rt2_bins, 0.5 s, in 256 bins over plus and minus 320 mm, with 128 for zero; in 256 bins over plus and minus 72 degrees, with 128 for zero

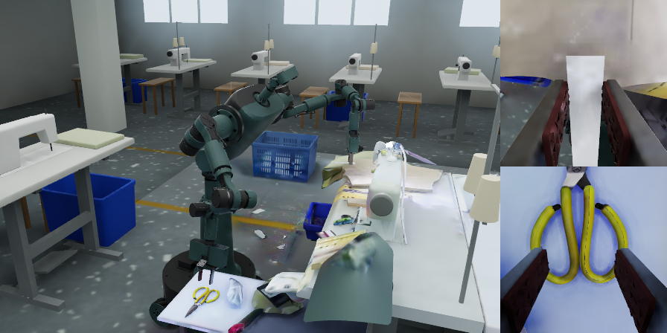R 300 -455 -189, 1 -25 -97, -100 -3 0, 41. L 598 387 87, 0 0 -100, 39 -92 0, 19. Base. Head 5 60. Camera 1150 -1644 806, -45 82 -34, 88 48 0

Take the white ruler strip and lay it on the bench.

0 128 128 128 128 128 128 133 130 119 129 128 128 134 237 128 128 128 128 128
